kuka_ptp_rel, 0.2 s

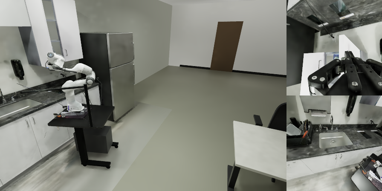R joints 14 -83 19 -144 -39 83 62, 167 -53 541, 48 -73 -49, 83 56 -2, 5. Camera -1179 1818 972, 10 -91 -39, -99 -11 0

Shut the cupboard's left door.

PTP_REL {A1 -1.61, A2 5.34, A3 0.98, A4 -3.34, A5 -5.00, A6 4.30, A7 8.06}
GRIP(1.6)
